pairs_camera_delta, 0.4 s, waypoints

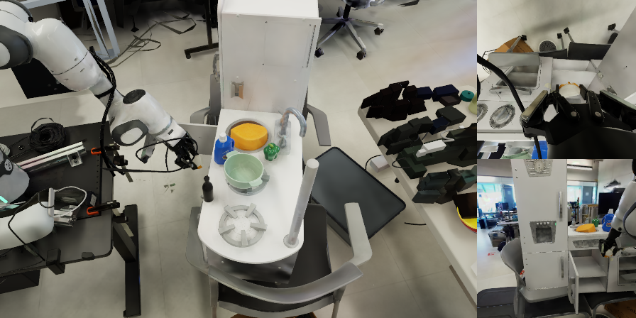R -157 8 1286, 45 57 69, 2 -78 62, 54. Camera 1190, 1 -62 -78

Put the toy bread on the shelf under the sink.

position x=+30 y=+16 z=+75 rotation rx=-0.5 ry=+8.2 rz=+0.8 grip=-40
